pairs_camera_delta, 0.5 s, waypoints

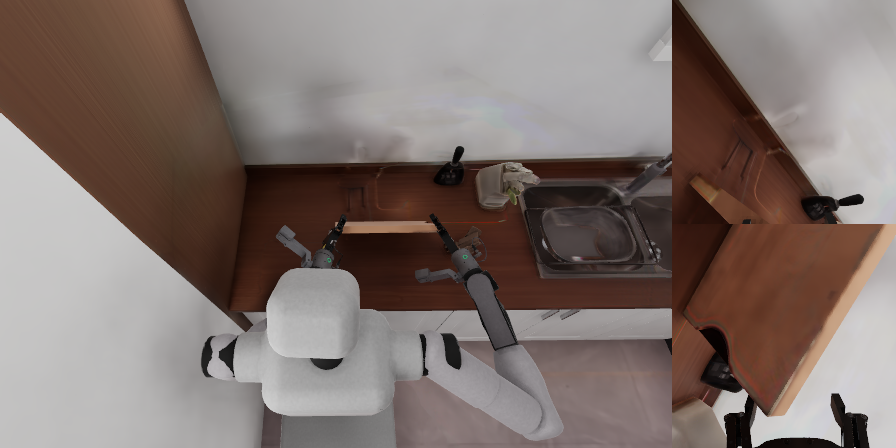R 326 0 1179, -25 -67 70, -51 -52 -68, 70. L 4 4 1184, 27 -63 73, 48 -57 -67, 70. Camera 1255, -2 -49 -87

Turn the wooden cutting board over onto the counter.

R: position x=-18 y=+57 z=+42 rotation rx=-3.2 ry=-2.3 rz=-1.7 | L: position x=+14 y=+55 z=+39 rotation rx=-9.2 ry=+2.6 rz=+0.9
